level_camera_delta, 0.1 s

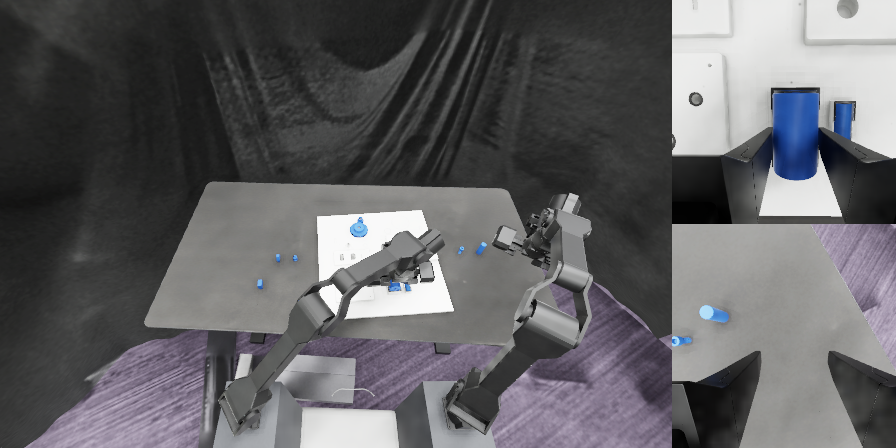R 509 724 447, 19 94 28, 84 0 -55, 50. L 155 797 419, -2 97 24, 100 1 6, 31. Camera 844, -2 78 62, 100 2 0

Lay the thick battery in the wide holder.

R500500500500500500499 L500505500500500499495
